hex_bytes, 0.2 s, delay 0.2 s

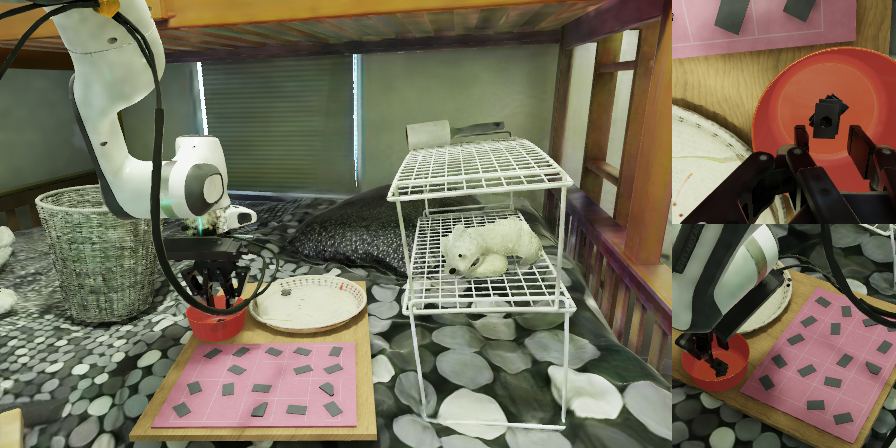R -249 425 832, 1 100 1, -99 0 14, 36. Camera 488, -1 29 96, 100 4 0

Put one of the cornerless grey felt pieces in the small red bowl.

A2C6987FA80A8107E3979
